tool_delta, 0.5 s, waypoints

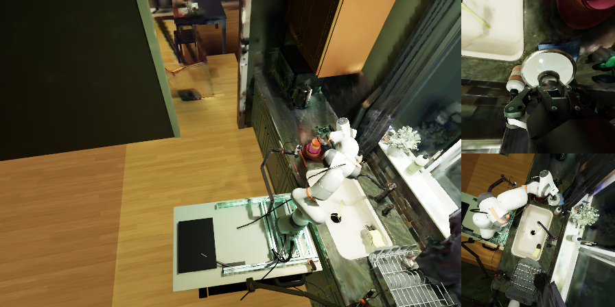R 923 1538 1254, 41 91 13, -30 0 95, 42. Camera 1702, 0 80 60, 100 0 0

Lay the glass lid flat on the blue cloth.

R479562562499500494460
